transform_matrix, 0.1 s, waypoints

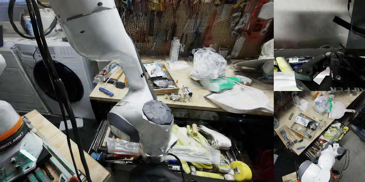R 237 -416 -119, 0 3 -100, -46 89 2, 0. Camera 35 -515 438, 65 48 -60, 59 -81 -1
matrix: -0.887 -0.463 0.002 0.237 -0.462 0.886 0.029 -0.416 -0.015 0.025 -1.000 -0.119; gripper: 0.000

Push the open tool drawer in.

matrix: -0.888 -0.461 0.002 0.240 -0.461 0.888 0.002 -0.422 -0.003 0.000 -1.000 -0.149
